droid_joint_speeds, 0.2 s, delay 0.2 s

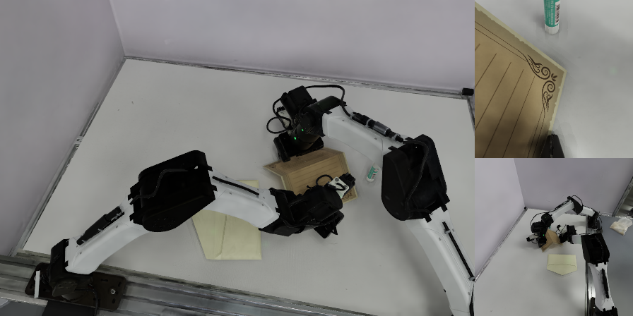R joints 40 150 131 -51 3 6, 451 -29 15, 29 17 -94, -54 84 -1, 69. L joints -67 141 94 5 -20 -18, 289 -141 13, 58 -52 -63, -66 -75 0, 0. Camera -215 9 863, 59 10 -80, 16 -99 0

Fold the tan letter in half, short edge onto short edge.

[0.00, 0.20, 0.36, -0.66, -0.06, 0.02, 0.27, -0.04, 0.07, 0.18, -0.23, -0.19, -0.23, 1.00]
